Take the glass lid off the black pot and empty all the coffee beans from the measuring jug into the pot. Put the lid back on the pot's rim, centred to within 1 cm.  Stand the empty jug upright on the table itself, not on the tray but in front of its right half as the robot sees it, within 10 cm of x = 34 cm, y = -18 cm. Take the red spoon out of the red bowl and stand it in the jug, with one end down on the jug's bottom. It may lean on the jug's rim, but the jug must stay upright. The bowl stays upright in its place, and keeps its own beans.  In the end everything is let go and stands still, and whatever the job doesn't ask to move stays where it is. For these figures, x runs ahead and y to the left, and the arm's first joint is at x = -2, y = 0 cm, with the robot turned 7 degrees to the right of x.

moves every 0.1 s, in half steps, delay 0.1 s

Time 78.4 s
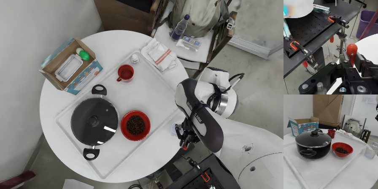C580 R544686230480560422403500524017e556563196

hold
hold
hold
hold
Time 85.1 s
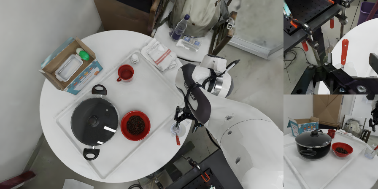C580 R548697246481562424403500525070e554576209

hold
hold
hold
hold
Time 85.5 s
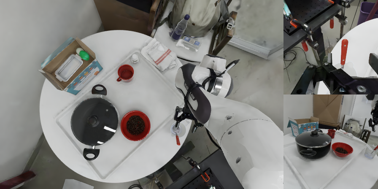C580 R548697247481562424403500525070e554576209

hold
hold
hold
hold
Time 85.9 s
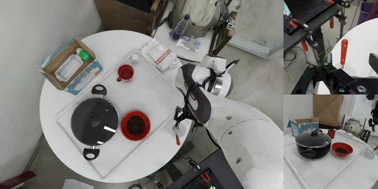C580 R548697247481562424403500525070e554576209

hold
hold
hold
hold
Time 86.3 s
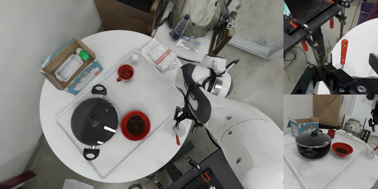C580 R548697247481562424403500525070e554576209

hold
hold
hold
hold
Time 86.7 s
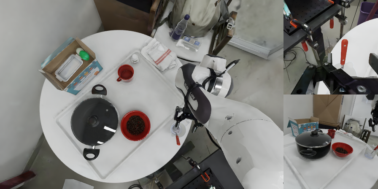C580 R548697247481562424403500525070e554576209

done
